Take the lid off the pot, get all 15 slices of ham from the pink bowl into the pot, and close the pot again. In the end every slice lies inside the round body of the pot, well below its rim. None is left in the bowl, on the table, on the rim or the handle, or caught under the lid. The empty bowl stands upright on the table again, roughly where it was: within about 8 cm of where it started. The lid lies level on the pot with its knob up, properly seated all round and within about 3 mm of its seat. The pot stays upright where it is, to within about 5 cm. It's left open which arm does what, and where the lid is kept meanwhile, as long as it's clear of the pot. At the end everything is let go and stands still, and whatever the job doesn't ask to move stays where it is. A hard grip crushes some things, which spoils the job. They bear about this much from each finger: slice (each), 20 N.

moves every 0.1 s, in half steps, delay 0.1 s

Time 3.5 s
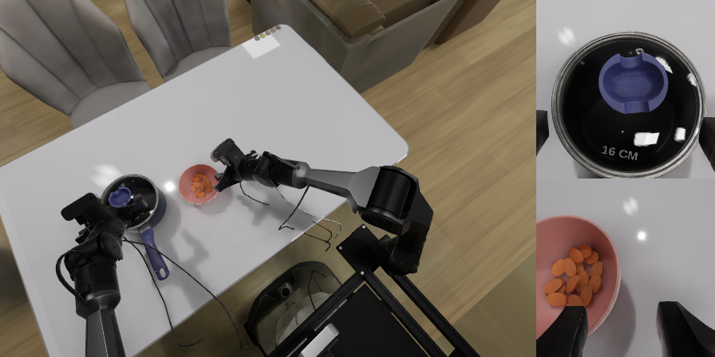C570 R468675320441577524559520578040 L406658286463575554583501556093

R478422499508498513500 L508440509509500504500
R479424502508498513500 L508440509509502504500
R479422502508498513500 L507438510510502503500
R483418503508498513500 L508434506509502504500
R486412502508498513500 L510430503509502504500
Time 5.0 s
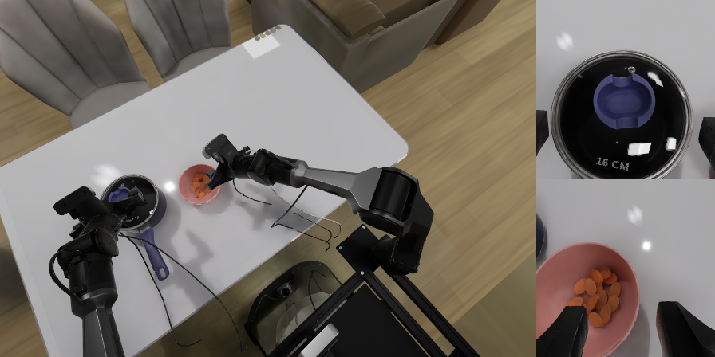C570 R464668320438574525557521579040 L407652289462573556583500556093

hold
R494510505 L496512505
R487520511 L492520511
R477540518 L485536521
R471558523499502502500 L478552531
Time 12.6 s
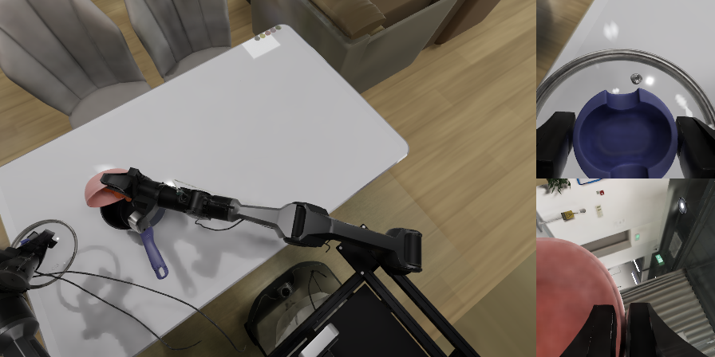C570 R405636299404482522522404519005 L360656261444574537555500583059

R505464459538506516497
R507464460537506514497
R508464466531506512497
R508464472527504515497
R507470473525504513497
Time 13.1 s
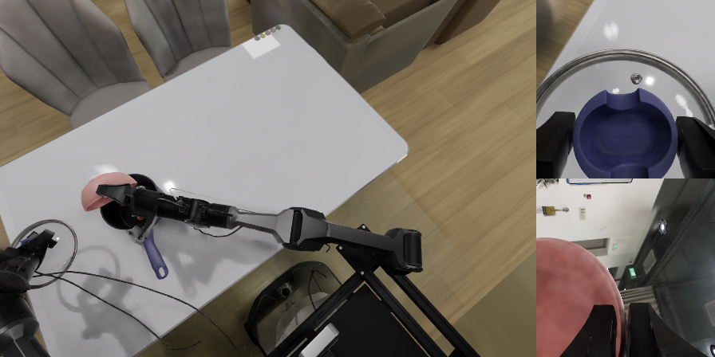C570 R404635293405474520525403496005 L360656261444574537555500583059

R507472473523504512497
R508474472523504512497
R507472473521504513497
R508472479515502511497
R507472483510500510497
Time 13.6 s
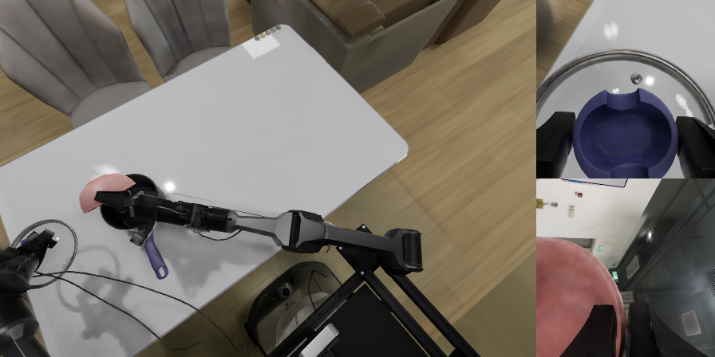C570 R404635289406470518527405482005 L360656261444574537555500583059

R508472489506500509497
R507472490504500508497
R507472490504500508497
R507468490503498510497
R509470492501498508497
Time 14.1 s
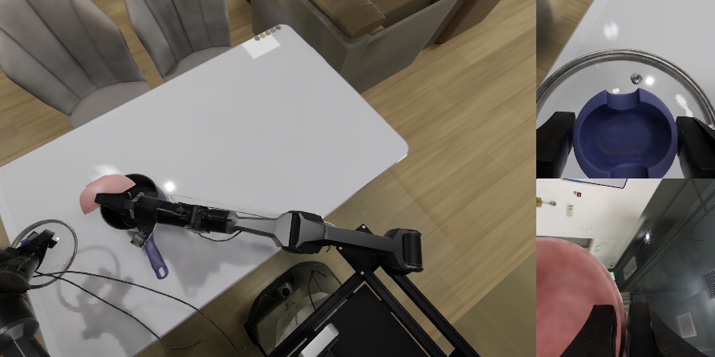C570 R404635288407469518528406480005 L360656261444574537555500583059

R505476494502498507497
R504488495
hold
R497514500
R496514502
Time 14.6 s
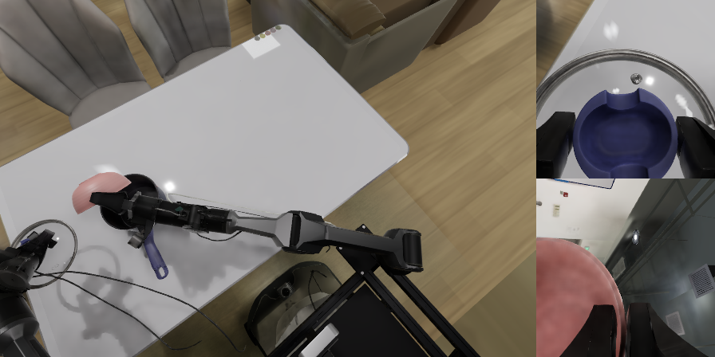C570 R406630287408464516532408478005 L360656261444574537555500583059

hold
hold
hold
R499506502
R499506502
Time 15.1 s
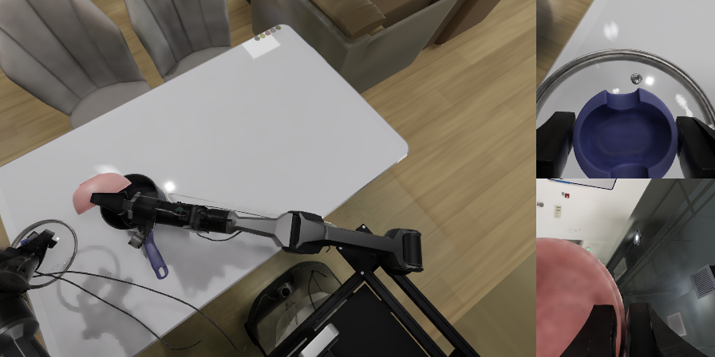C570 R405631287408464516532408479005 L360656261444574537555500583059

R499506502
R499504502
hold
hold
hold
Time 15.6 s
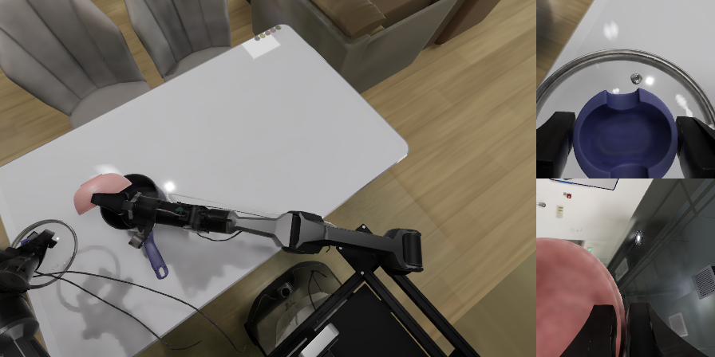C570 R405631287408465516531407479005 L360656261444574537555500583059

hold
R501496498
hold
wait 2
R506494505490498500497
R512490511483496500497
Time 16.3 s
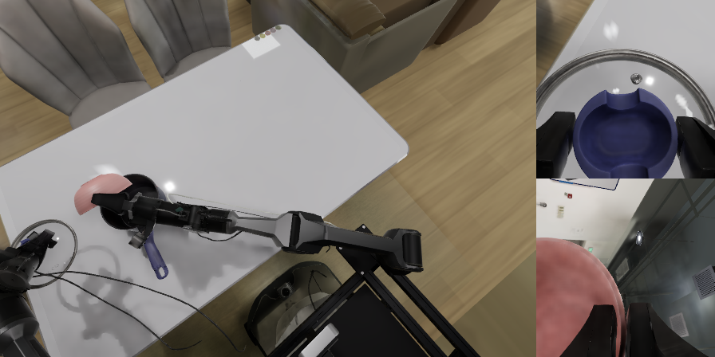C570 R405632287407466516530407479005 L360656261444574537555500583059

R521480518468492499497
R531470522458488499497
R540470534453488500497
R546472546450490498497
R549482551449494495497
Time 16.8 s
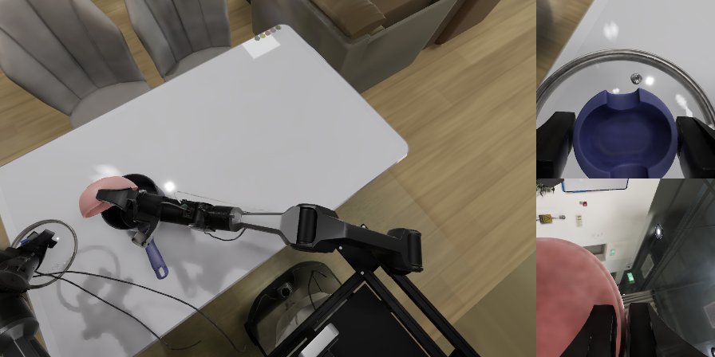C570 R409630290405474518527404503005 L360656261444574537555500583059

R551490552452496492497
R552498551452498492497
R551506552449498488497
R551518552448500487497
R550526554447502484497
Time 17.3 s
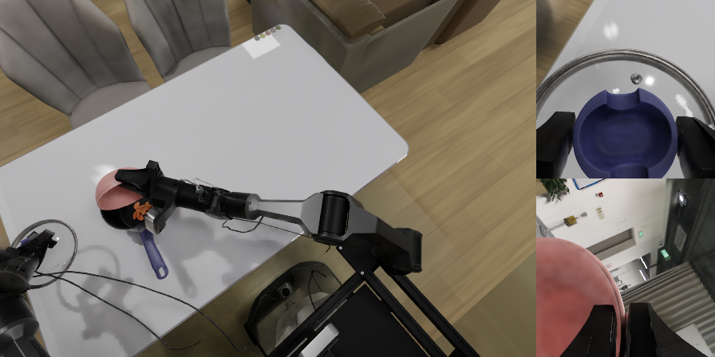C570 R420626299404486523521409535005 L360656261444574537555500583059

R549534551449504482497 L510500510500504500490
R549540551450506481497 L521500518500506500490
R549546551450508481497 L540498534500510500490
R548550550450510481497 L556496549500514500490
R546556549450512481497 L563492556502518501490
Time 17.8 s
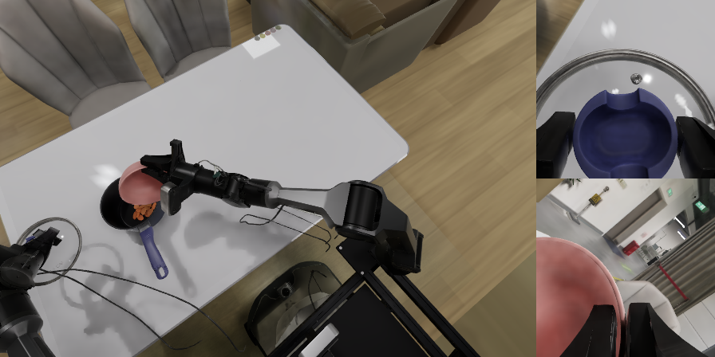C570 R431630309404505529514423563005 L363657263446575538557500582059

R546560546450514481497 L563488556502518501490
R546566546450516481497 L561488555500518503490
R544572545450516481497 L561490555500516503490
R542578544450518481497 L561492555500516503490
R541584542450518481497 L563494553500516503490
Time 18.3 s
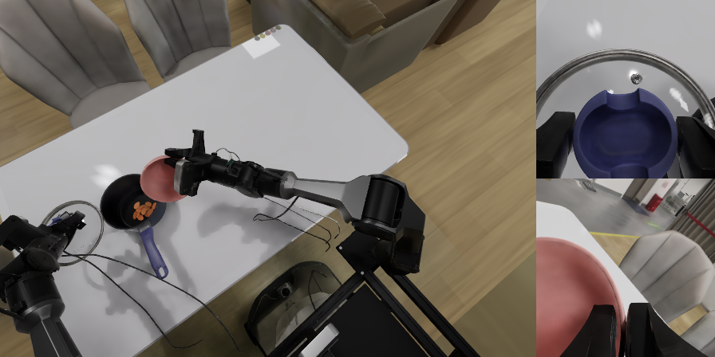C570 R441637317409526533514445582005 L375656275451575544566499575059

R537590537451520482497 L559494551500516503490
R537594534450520483497 L559494551499516502490
R533600529451520482497 L559494551499518502490
R530604527449522482497 L559494551500518503490
R526610522450524483497 L558500553499518502490
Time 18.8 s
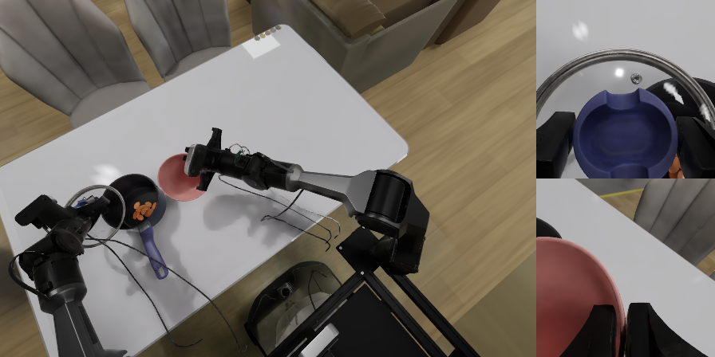C570 R449649323417544534522470593005 L387655285456575550574498567059

R523618519449524482497 L560504554499518502490
R521622515449526482497 L558514553500518500490
R518622513449528482497 L558524550498518499490
R515612511453528483497 L542540538499514502490
R513604509456528485497 L525546526500510503490
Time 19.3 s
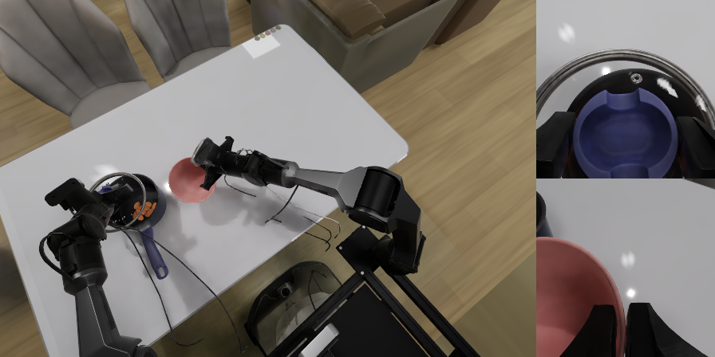C570 R453665325426560531537498593005 L398657295463575554581498559059

R511580508469520488497 L512534514500506503490
R511574505471518489497 L507530508
R511572505473518490497 L505524506
R511572505473518490497 L505520506
R512566504477516491497 L505518506
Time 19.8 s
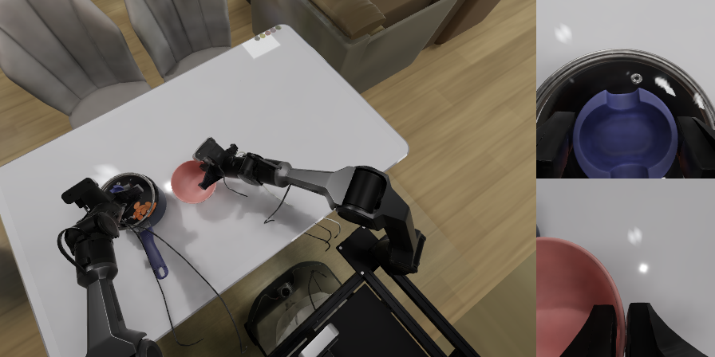C570 R454675325432568528550514586005 L400663296464575555582498557059

R512562504483510490497 L505516506
R510558503487508491497 L506514505
R510556503490506490497 L506512505
R510556503489506492497 L505512504
R510554503492504491497 L505512504
